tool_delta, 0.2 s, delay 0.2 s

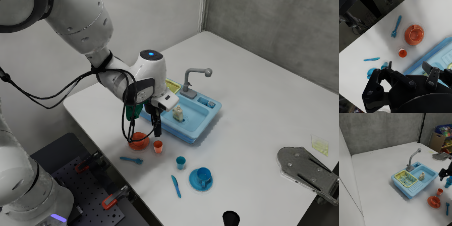R -50 702 559, 0 100 0, -16 0 99, 88. Camera 878, 0 74 67, 100 -1 0

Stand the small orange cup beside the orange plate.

R498502500500500501500
